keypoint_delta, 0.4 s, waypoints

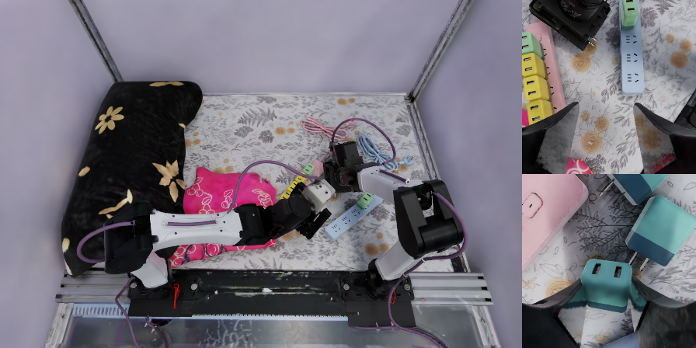R 231 935 500, -7 87 49, 99 1 13, 43. L 128 794 350, 70 48 53, 60 1 -80, 61. Camera 952, -2 86 51, 100 2 0

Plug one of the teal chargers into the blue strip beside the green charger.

R495499495485501492515502498 L500500500503500496497500504
